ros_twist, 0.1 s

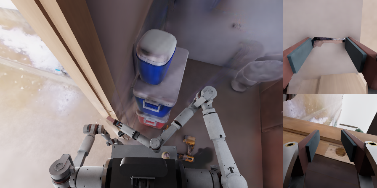R 300 200 880, 52 83 -20, -4 26 96, 39. L 271 271 10, 0 1 -100, 40 92 1, 56. Camera 41 -2 1716, 46 3 -89, 2 -100 -2

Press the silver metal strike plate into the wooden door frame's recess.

right_twist: {linear: {x: 0.000, y: 0.000, z: 0.000}, angular: {x: 0.00, y: 0.00, z: 0.00}}
right_gripper: {position: 0.040}
left_twist: {linear: {x: -0.010, y: 0.003, z: -0.002}, angular: {x: 0.00, y: 0.00, z: 0.00}}
left_gripper: {position: 0.040}
